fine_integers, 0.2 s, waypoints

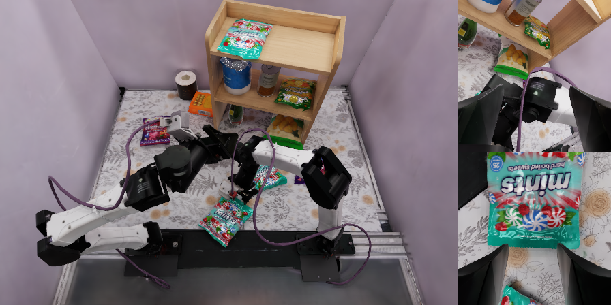R 155 2 62, -53 36 -76, 59 81 -2, 57. L 210 48 382, 89 -44 -9, -29 -71 64, 80. Camera -177 21 951, 51 1 -86, 0 -100 -2
15491,152,6199,-7712,-23327,-2494,5690,20980,4791,38234,18762,2322,14516,7965

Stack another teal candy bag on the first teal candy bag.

15689,327,6388,-7752,-23353,-2679,5648,18267,5558,34715,20339,-681,15540,7752
